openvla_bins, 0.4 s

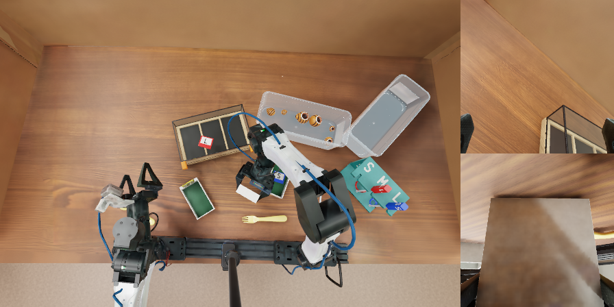R 62 128 785, -31 74 59, 87 47 -13, 70. L -277 59 688, -22 -90 38, 77 -40 -50, 94. Camera 862, 0 -20 -98

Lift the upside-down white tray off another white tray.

128 128 128 128 128 127 158 128 128 128 128 128 128 255
